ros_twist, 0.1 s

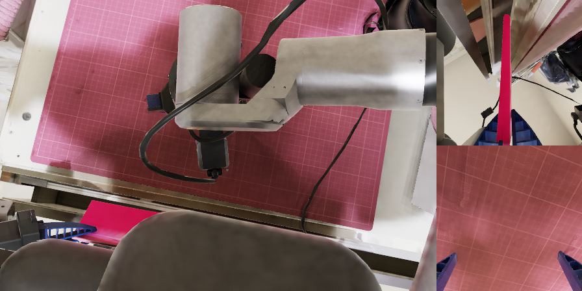R 310 35 67, 7 3 -100, -33 95 0, 101. L 69 169 60, 36 -83 -42, 84 10 53, 7. Camera 141 5 840, 14 -1 -99, 19 -98 4

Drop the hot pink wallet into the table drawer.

right_twist: {linear: {x: -0.001, y: -0.002, z: -0.004}, angular: {x: 0.00, y: 0.00, z: 0.00}}
right_gripper: {position: 0.102}
left_twist: {linear: {x: 0.051, y: 0.034, z: -0.051}, angular: {x: -0.13, y: 0.93, z: -0.13}}
left_gripper: {position: 0.000}
